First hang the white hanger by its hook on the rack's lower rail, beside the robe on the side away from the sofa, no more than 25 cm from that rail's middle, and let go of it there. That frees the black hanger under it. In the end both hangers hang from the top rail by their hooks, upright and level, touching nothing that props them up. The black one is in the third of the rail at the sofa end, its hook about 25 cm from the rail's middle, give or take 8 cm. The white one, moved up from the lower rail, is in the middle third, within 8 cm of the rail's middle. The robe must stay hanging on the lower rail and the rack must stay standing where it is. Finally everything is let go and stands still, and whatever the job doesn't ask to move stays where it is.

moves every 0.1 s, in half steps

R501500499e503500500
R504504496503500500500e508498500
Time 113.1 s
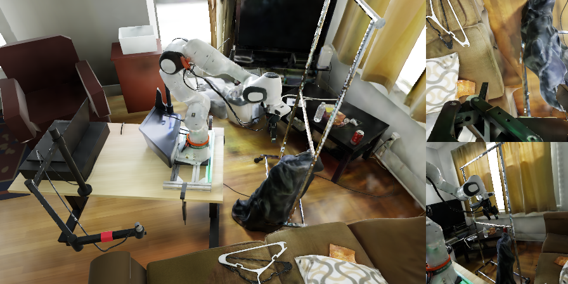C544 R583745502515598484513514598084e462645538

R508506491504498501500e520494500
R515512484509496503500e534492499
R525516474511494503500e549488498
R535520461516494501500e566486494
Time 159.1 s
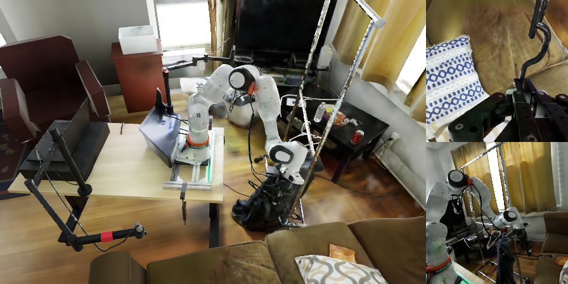C544 R581800439467581452530557576006e540666528

R541376619472470515494
R536372621473466513495
R533366618472460512494
R532362617473456510495
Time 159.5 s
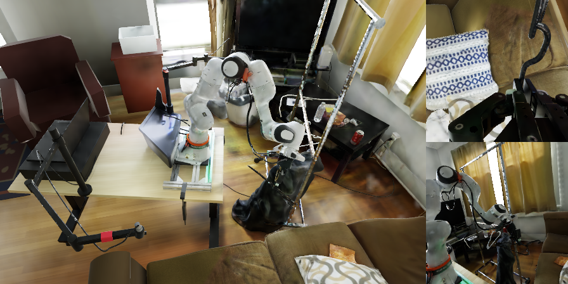C544 R584785455469571436512569571006e529657539

R532358614473452508495
R528390580482464502494
R528384577483464498494
R531372574480460498494
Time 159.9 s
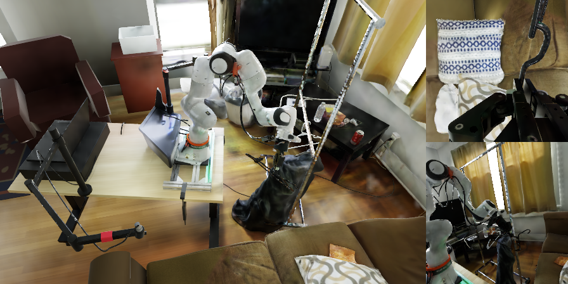C544 R584772469478563425494576565006e514648537

R536350584474454498494
R537376569481464493494
R538366573480464489494
R537352571477462486494
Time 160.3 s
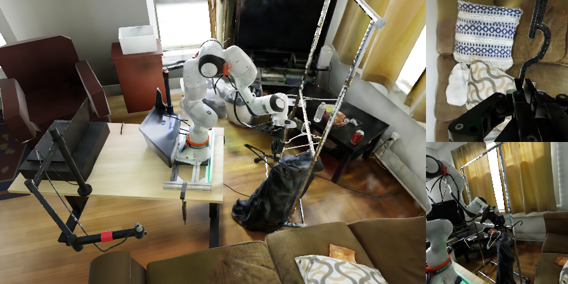C544 R585759479491556418481580557006e500644529

R535374553479470488494
R537360563478468485494
R539346566477466483495
R538366550480472486495
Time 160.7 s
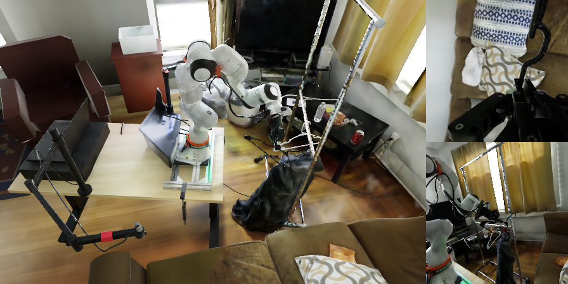C544 R587748487503550414476584548006e490644523

R538352559480474483495
R537340563478474482495
R536362549481480482495
R536352557481480479495
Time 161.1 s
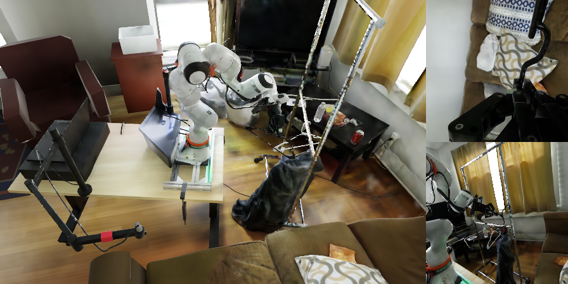C544 R589732497516544412475588539006e480644518

R537342563483482475495
R535364550484486479495
R538350561487486473495
R544336570488488469495
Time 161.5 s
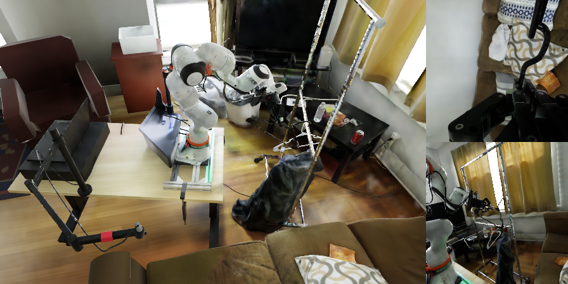C544 R591720504525539411480592535006e475645516

R542356557490490473495
R547346567491492469495
R551340574492494465495
R546362561492496470495
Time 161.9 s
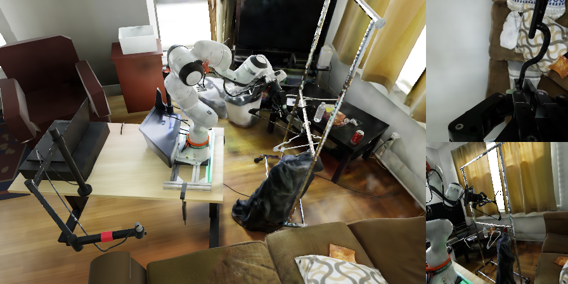C544 R595706512533535412488594533006e472645516

R555350570494496463495
R561344575496496458495
R554366563495498462495
R562356568494496458495
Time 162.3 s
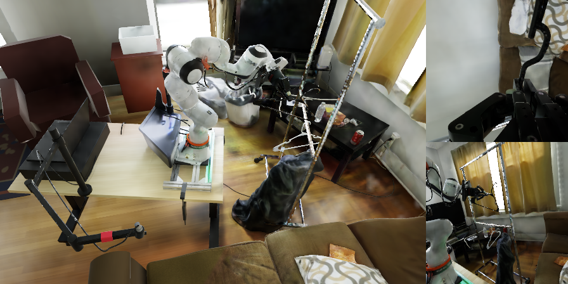C544 R600692520540531414500594534006e472645518

R574348574491496452495
R565370562489498459495
R571362562486494456495
R578354564479490452495
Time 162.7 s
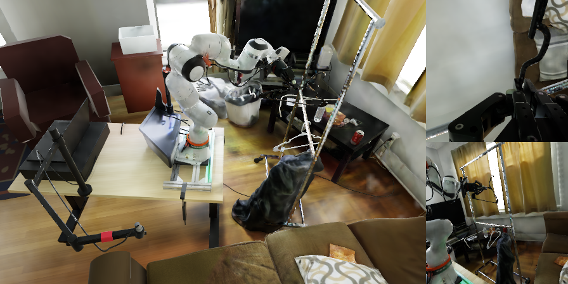C544 R606678525548521415514594531006e473644521

R566376552482492461495
R570372554479488458495
R575366555475484457495
R582352556469480451495
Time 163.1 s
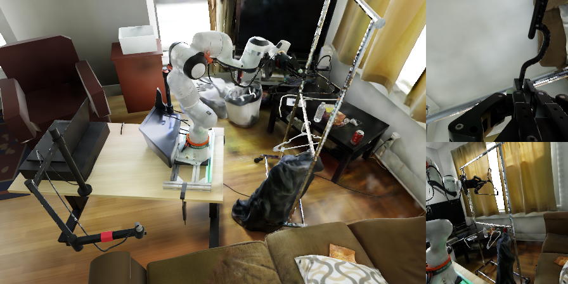C544 R613665529554504416528593522006e475644524

R567380551477486461495
R566378552477484461495
R553404548484488471495
R543422544490490476495
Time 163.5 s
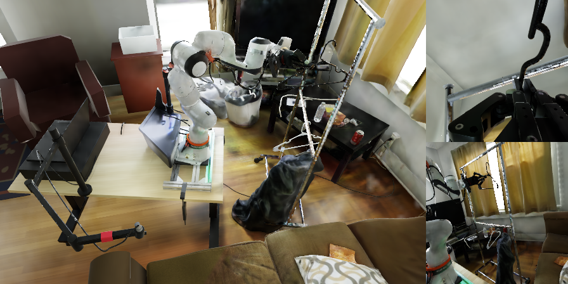C544 R619655531558488419539591515006e477643526

R533440540494492483495
R528448540497494486495
R525450541497494486495
R523450539497494486495
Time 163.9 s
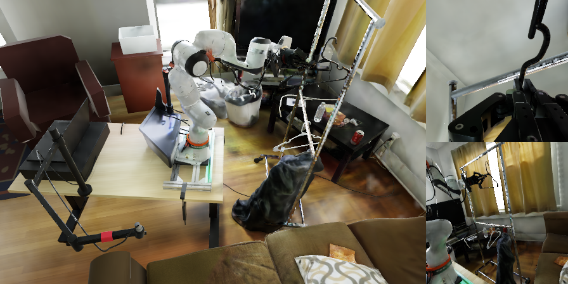C544 R620652533559485421541590514006e477643527

R522456532497496489495
R517468519498498493495
R511480508
R504490501
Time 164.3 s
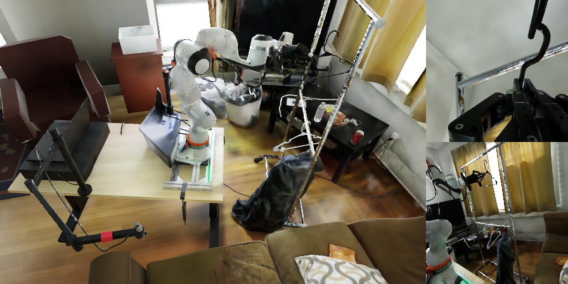C544 R623648536559482421545589514006e480643530

R499496499
R494500497
R494502497
R494502497
R494502497
R494502497
R494502497
R494502497
R494502497
R494502497
